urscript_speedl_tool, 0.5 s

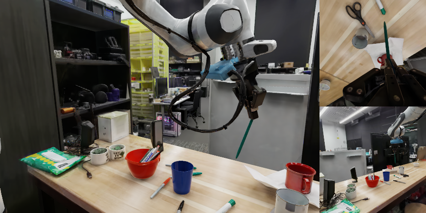R 273 131 552, 31 95 4, -14 0 99, 6. Camera 437, 0 19 98, 100 0 0

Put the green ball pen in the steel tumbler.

speedl(in_tool([-0.104, -0.126, 0.104, 0.01, -0.08, 0.10]), a=5)
rq_move(254)
